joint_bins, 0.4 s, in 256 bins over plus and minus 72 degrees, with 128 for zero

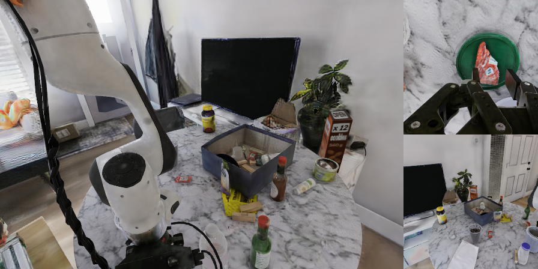R joints 2 24 -12 -153 95 170 -156, 300 -121 38, 7 8 -99, -80 61 -1, 38. Camera 170 -426 572, 65 60 -48, 64 -76 -8

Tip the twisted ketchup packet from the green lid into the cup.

145 133 120 127 137 130 113 62
